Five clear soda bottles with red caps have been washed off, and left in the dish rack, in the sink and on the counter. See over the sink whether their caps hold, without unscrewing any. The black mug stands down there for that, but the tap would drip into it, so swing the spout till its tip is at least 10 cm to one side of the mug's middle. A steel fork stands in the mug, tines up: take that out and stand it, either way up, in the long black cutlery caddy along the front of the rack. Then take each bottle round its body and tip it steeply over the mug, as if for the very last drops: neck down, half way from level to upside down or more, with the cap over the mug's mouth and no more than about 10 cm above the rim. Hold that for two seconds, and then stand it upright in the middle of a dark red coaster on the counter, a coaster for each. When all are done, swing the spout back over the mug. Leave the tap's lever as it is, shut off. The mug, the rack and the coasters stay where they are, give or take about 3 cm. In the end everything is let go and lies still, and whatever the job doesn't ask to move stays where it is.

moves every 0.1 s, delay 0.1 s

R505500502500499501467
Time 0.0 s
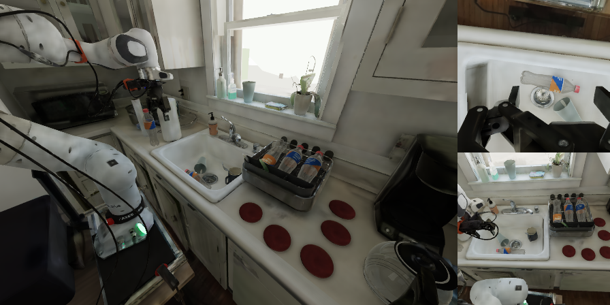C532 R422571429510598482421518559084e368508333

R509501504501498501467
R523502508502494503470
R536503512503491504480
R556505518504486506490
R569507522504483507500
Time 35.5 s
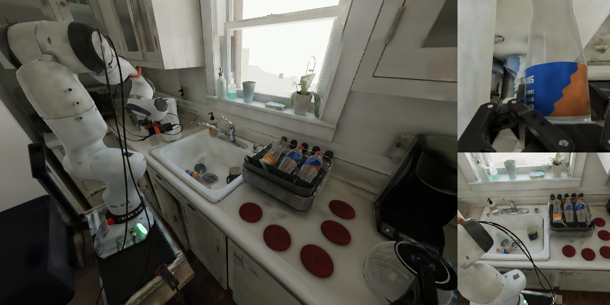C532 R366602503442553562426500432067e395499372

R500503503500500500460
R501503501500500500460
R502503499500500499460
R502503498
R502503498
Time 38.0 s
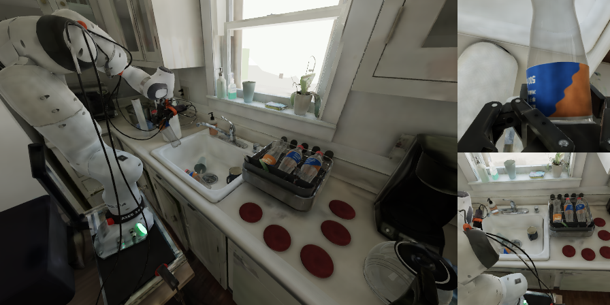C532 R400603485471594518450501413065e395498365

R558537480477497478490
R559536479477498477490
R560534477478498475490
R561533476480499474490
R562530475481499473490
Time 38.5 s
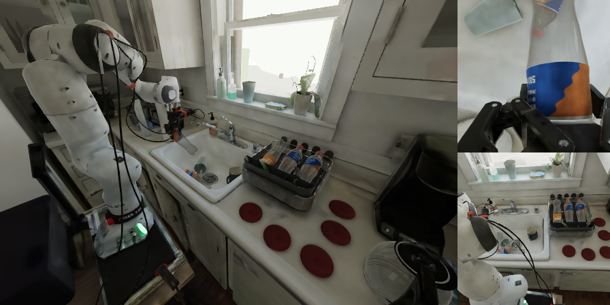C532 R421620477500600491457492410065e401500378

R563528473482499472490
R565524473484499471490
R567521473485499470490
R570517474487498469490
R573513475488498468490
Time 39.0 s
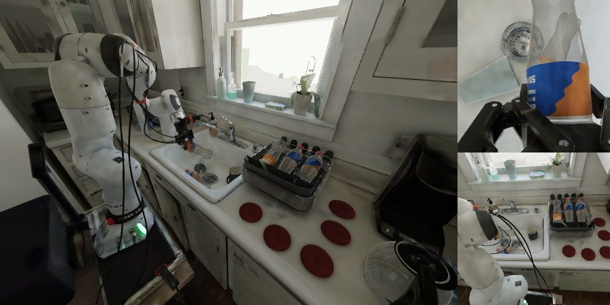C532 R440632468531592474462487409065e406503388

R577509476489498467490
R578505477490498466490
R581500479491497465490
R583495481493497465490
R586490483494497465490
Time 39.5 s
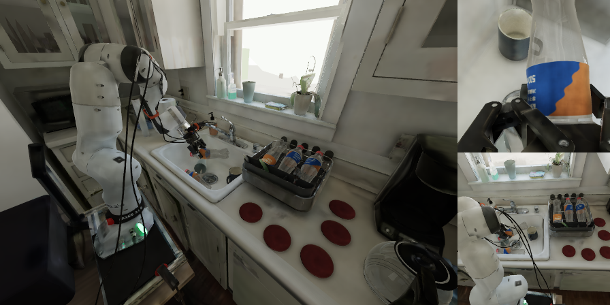C532 R469639458566567465466485407065e413510399

R589485485495497464490
R592480487496497464490
R593477489497497464490
R591474491498497465490
R589472492499497467490
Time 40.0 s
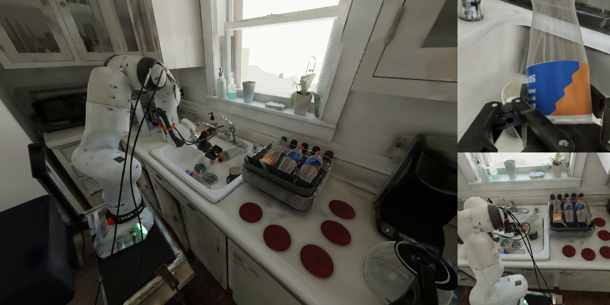C532 R501638451587535465468487406065e420518409

R578472494500497470490
R568473496501497474490
R550475499502498479490
R536476501503498483490
R523477502504499487490
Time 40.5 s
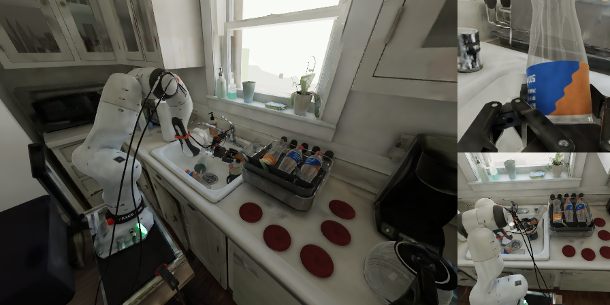C532 R523636447594513467469489406065e426526415

R514478503505499489490
R510478502505499491490
R508478502505499491490
R508478501505499491490
R508478501505500492490
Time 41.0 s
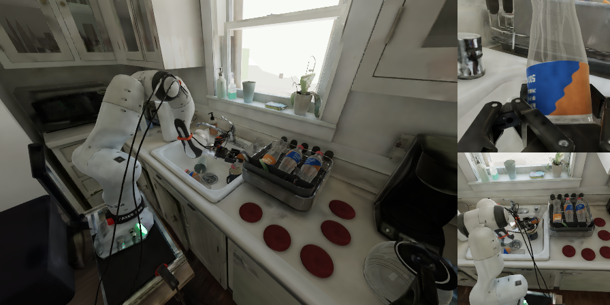C532 R525635448594509468469490405065e427528416

R506482500504500493490
R503487500503500496490
R501492499
R499496499
R499497499
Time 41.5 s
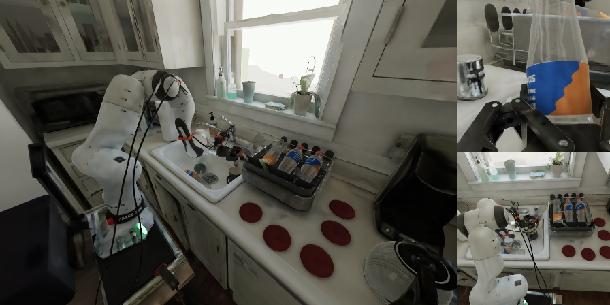C532 R527631448595505468468496405065e427528416

R498498499
R498499499
R498500498
R498501498
R498501498
R498501499
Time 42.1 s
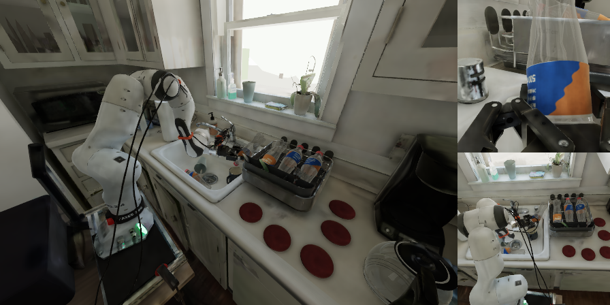C532 R527630448595505468468496405065e427527416

hold
hold
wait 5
R501496499501501501490
R502491498
R503478496504504504490
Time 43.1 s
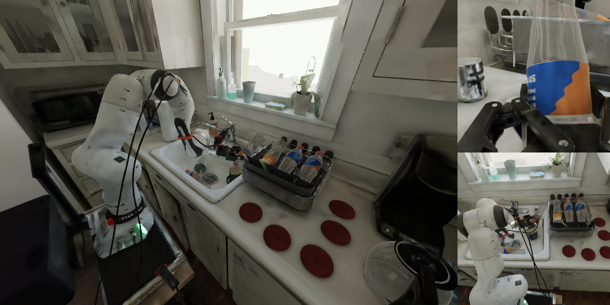C532 R527629448595505468469496405065e426525414

R503466493507506506490
R506450487512509510490
R508438481516511514490
R514432472521513517490
R517430465524514520490
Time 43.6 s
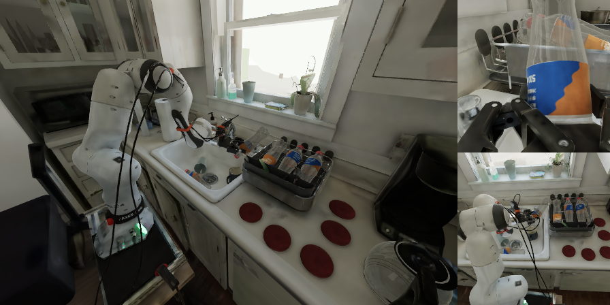C532 R530612445590517460458506409065e423516403

R522436459527514521490
R525443456528514521490
R529454454529513520490
R532462455530512519490
R538469457530512517490
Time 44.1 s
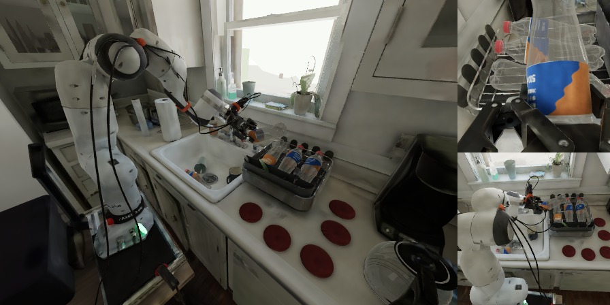C532 R539590428573553457438523425065e418503381

R542473459530511516490
R547478461530511513490
R550481461530511511490
R552486461529511508490
R554489462527511507490
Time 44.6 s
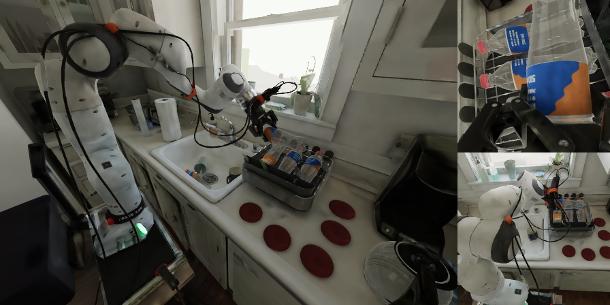C532 R553582408555579472422536448065e417501370

R557494462526511505490
R560499463525511503490
R563505464525512501490
R565509464524512500490
R566514464524514500490
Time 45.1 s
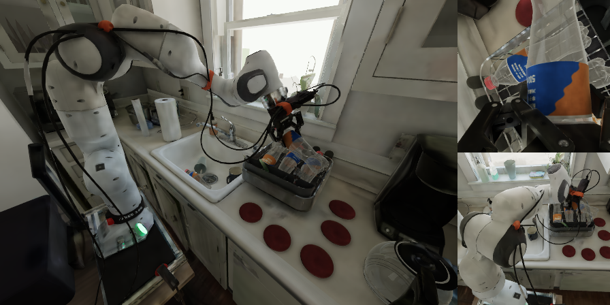C532 R568580390548588493414545476065e424503368

R567517464523514499490
R566520466524516499490
R565522468525516498490
R564521472527517498490
R563519475529518498490
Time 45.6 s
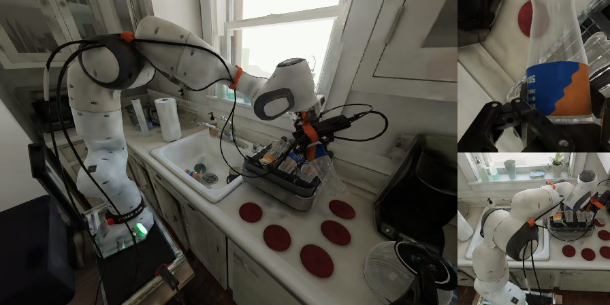C532 R583585376548587509412547508065e436508368

R561511479531519498490
R560505483533519498490
R558498489535518498490
R556493493537517499490
R556492497538516500490
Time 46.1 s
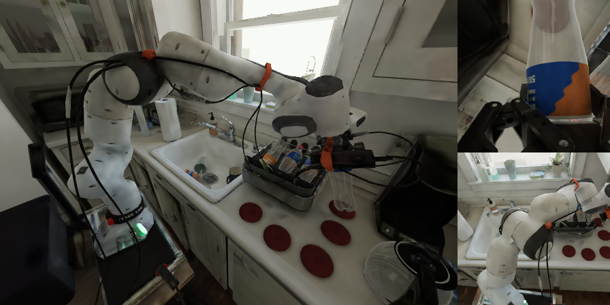C532 R599586366556578529421539548065e448516363

R556492498540515500490
R555499500538514501490
R553507500537512501490
R542524501529508503490
R531537502523505503490
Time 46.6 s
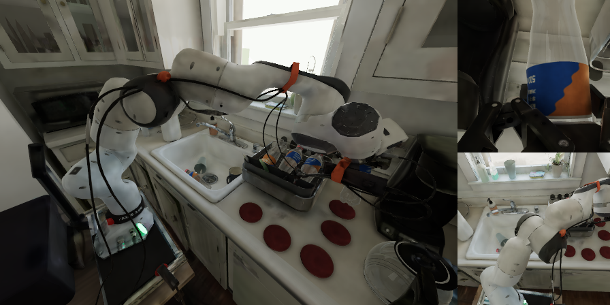C532 R615584363565559548435510575065e459526356

R522541503516502503490
R516539504511500502490
R512530504507499500490
R510524503506499499490
R509517502504499498490
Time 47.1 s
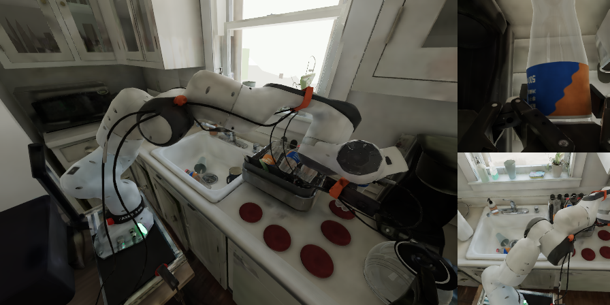C532 R619596363564556553437500577065e465534353

R508514501504499498490
R508512500503499498490
R508512500503499498490
R508510500503499498490
R508509500503499498490
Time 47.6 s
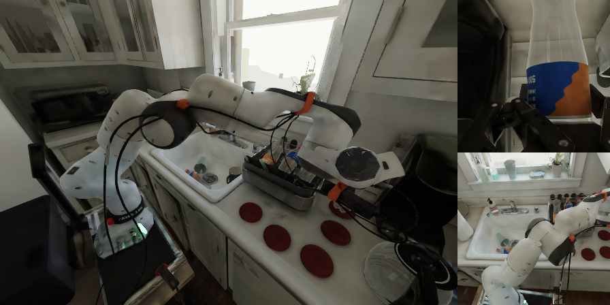C532 R618599364563556553436499577065e466535353

R508508499503499497490
R508507499503499497490
R508507499503500498490
R508507499
R506505499
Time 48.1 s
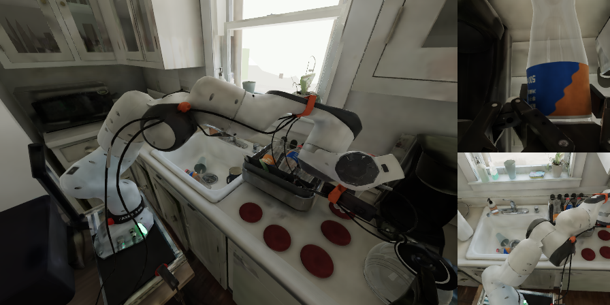C532 R620600364564554554436498577065e466536352

R504502501
hold
hold
hold
hold
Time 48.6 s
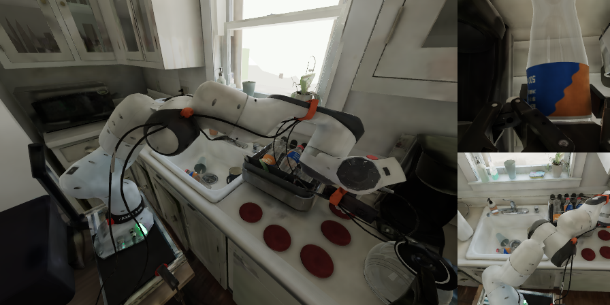C532 R621601364565553555436498577065e468538352

hold
R498502500
R498505500
R498505500499500500519
R498505500499500500519
R498505500499500500519
R498504500500500500513
R499502500
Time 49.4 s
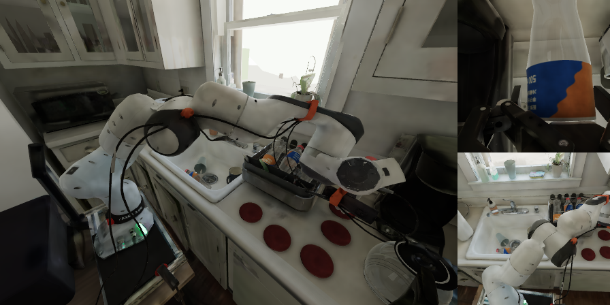C532 R621602364564553555436499577084e468539351

R499501500
hold
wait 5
R495499497
R492497495
R485492489499500500500
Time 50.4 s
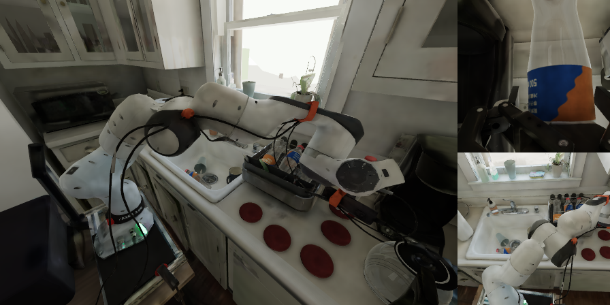C532 R621602363565553555436499577084e467538351

R478486484
R468476476
R459468470
R452463476498497504493
R446461485496495507493
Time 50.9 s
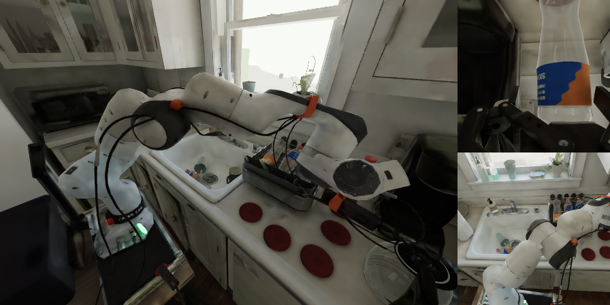C532 R614596354566553553437501578082e462531350

R444464502493493511495
R443469515491493515500
R444476530490494518500
R446482539490495519500
R447490550489495520500
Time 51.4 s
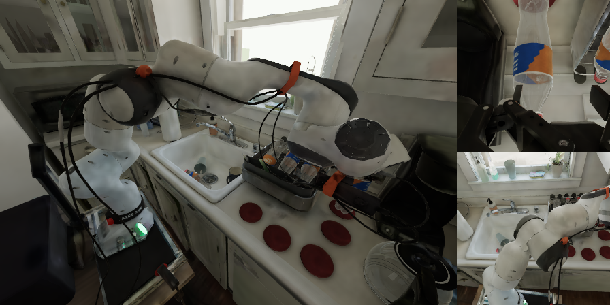C532 R600585357556564552431501572077e452519352

R448496555488496520500
R449503562487497520500
R450508567487497520500
R452511571486498518500
R455512572485499517500
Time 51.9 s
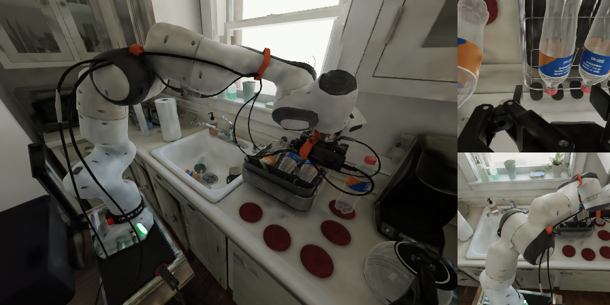C532 R583585386534583545425495566077e444512362

R463518566484501514500
R470522559484502512500
R483530538487504509500
R495536520489505507500
R505533502492506505500
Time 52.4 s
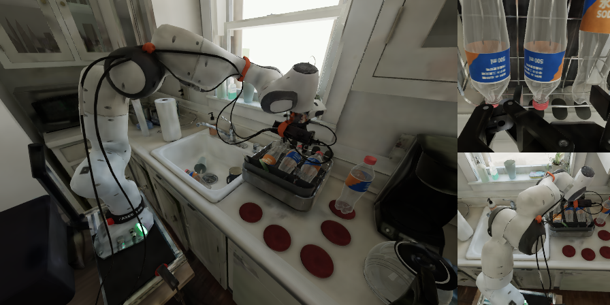C532 R572594412521592532423495564077e443512370

R512529493493506503500
R514516491495506501500
R513506493496505500500
R513498495497504499500
R512495496497504499500
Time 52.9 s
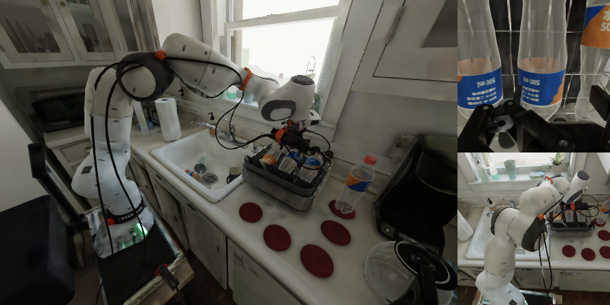C532 R572602411518594529424495565077e445514372

R512495496497504499500
R511496496497504499500
R510498497497504499500
R507500498498503500500
R504501499
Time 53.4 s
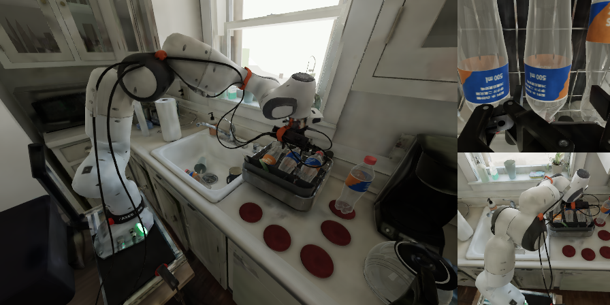C532 R574601410520595525426498568077e446515372

R502501500
hold
hold
R498499499
R497499500
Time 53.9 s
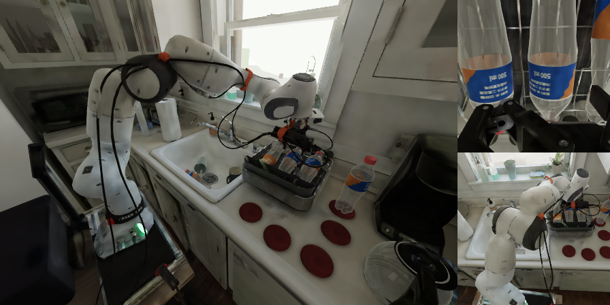C532 R575601410520595525427498568077e447516373

R497499500
R497500500
R497500500
R497500500
R497500500
R497499500
R498499500
R498499500
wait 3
R499505501500499500500
R500512502499498500500
R503527505498497500500
R505540508498497500500
R508545509498497499500
R512544509
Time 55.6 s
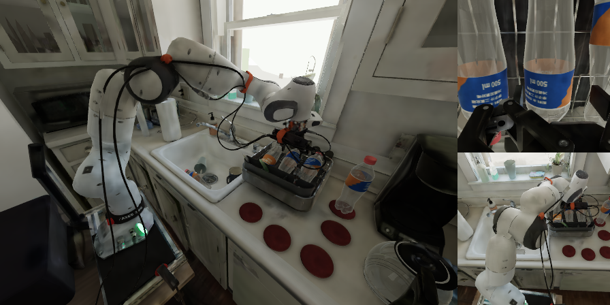C532 R574608411517596524426497567077e448517374

R513535507499499497500
R513526506500499497500
R511516505500499497500
R510509505500499497500
R510505504501499497460
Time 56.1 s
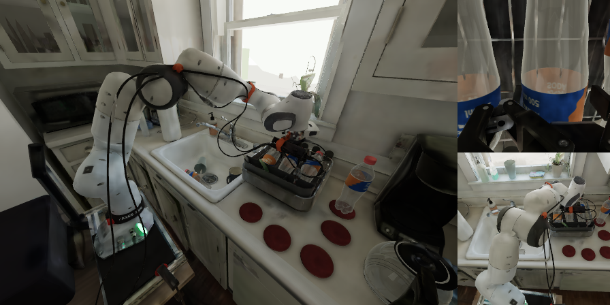C532 R575616413517596523426497567077e452520375

R510504504501499497460
R510504503501499497460
R509505503501499497460
R508506503501499497460
R507506503501499498460
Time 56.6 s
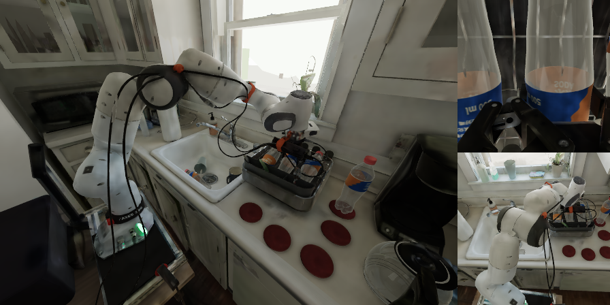C532 R576616413519596523426499567065e452521375

R504505502
R502505502
R502505502
R502505502
R503500502
R503496503
R505485505
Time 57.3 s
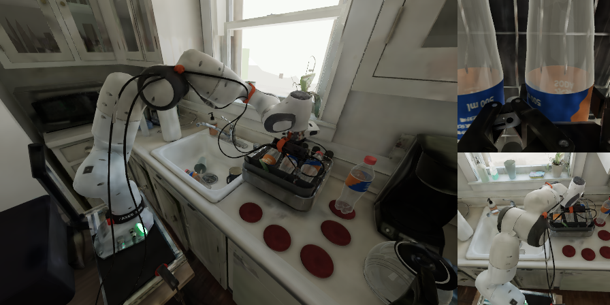C532 R577616413520595523425500566065e452521376

R506475506
R508462508499501501490
R506453507498501503490
R502451510496502504490
R499452514494503504490
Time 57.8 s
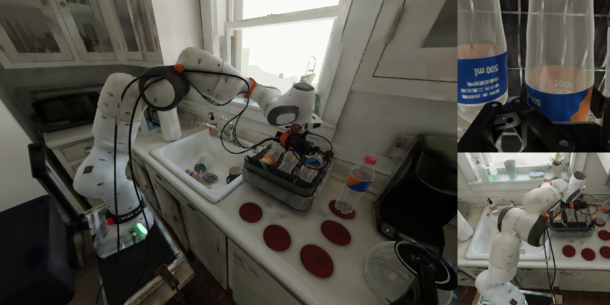C532 R580606417520595524424500565065e453521376

R488457518491504506490
R478461521488504508490
R460465518485506512490
R446467514483507514490
R431474512482508517490
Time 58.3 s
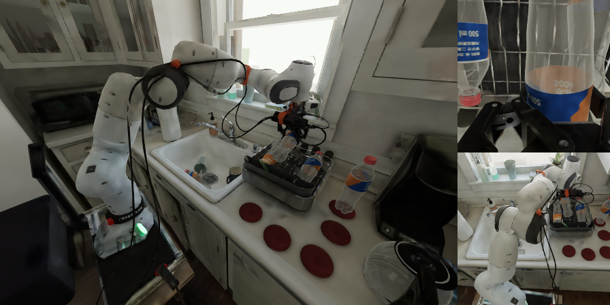C532 R572593427511599512425500566065e451521381

R420479512481509518490
R413490511481510520490
R409499511480510521490
R410512509480510521490
R413522507480510521490
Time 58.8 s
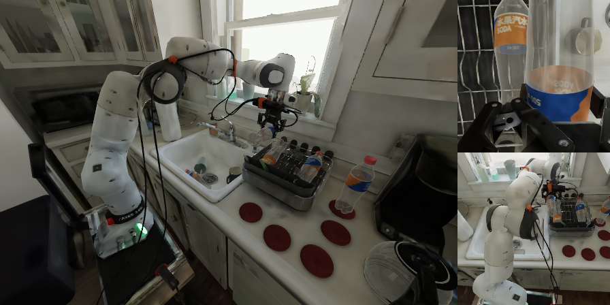C532 R542593437486599492430495571065e447521388

R417535505481510522490
R420545502480510523490
R425552500481511524490
R428556501481512524490
R434555501482512524490
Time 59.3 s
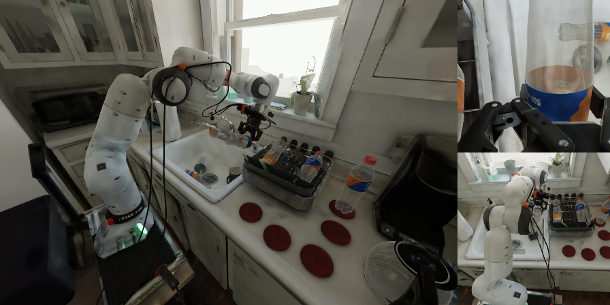C532 R517610442460589477436492577065e448525395

R439553501482512523490
R450543500484511520490
R459533500486510517490
R472517500489508512490
R481505500491507508490
